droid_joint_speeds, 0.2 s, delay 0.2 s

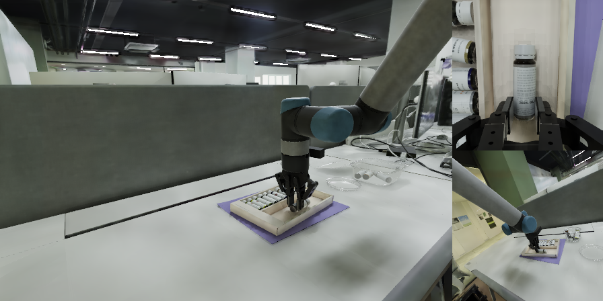R joints -194 -62 117 -147 -93 71, 539 -12 37, 0 -6 -100, -100 -8 0, 22. Camera 126 509 346, 81 -55 -22, -57 -82 -3

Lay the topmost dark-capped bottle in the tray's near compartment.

[0.00, 0.00, 0.00, 0.00, 0.00, -0.01, 0.96]
